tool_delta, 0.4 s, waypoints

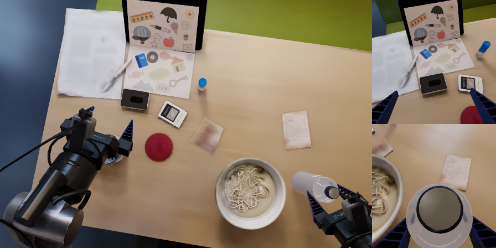R 358 750 -127, -29 71 65, 92 1 40, 66. L -193 687 64, 27 60 75, 94 0 -33, 103. Camera 904, -1 100 6, 100 1 0

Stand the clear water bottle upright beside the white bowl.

R471502506497500501458
